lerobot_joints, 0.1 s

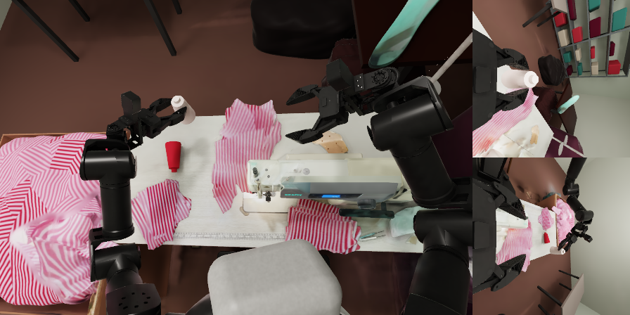R joints -55 -33 28 -105 -15 57 80, 499 -43 396, 4 82 -57, 100 -5 0, 92. L joints -26 35 3 -100 12 54 -47, 629 304 282, 73 -50 -47, -57 -82 -1, 50. Camera 150 -9 1072, 34 13 -93, 3 -99 -13
{"right_j1.pos": -55.4, "right_j2.pos": -32.9, "right_j3.pos": 28.2, "right_j4.pos": -105.2, "right_j5.pos": -14.6, "right_j6.pos": 56.9, "right_j7.pos": 80.2, "right_grip.pos": 99, "left_j1.pos": -26.4, "left_j2.pos": 34.9, "left_j3.pos": 3.0, "left_j4.pos": -99.8, "left_j5.pos": 12.4, "left_j6.pos": 54.1, "left_j7.pos": -46.7, "left_grip.pos": 54}

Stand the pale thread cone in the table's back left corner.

{"right_j1.pos": -55.4, "right_j2.pos": -32.9, "right_j3.pos": 28.2, "right_j4.pos": -105.2, "right_j5.pos": -14.6, "right_j6.pos": 56.9, "right_j7.pos": 80.2, "right_grip.pos": 99, "left_j1.pos": -24.2, "left_j2.pos": 31.2, "left_j3.pos": 7.8, "left_j4.pos": -97.1, "left_j5.pos": 10.4, "left_j6.pos": 53.8, "left_j7.pos": -38.9, "left_grip.pos": 7}
